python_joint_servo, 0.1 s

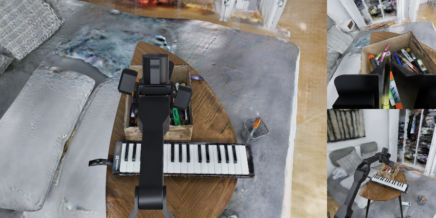R joints 7 139 131 -30 -2 17, 653 89 167, 77 14 -62, -3 -97 -26, 10. Camera 152 -6 802, 55 8 -83, 13 -99 -1
arm.servo_j([0.125, 2.430, 2.291, -0.530, -0.040, 0.295])
arm.gripper.move(0.010)

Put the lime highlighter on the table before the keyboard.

arm.servo_j([0.136, 2.322, 2.152, -0.574, -0.051, 0.219])
arm.gripper.move(0.000)
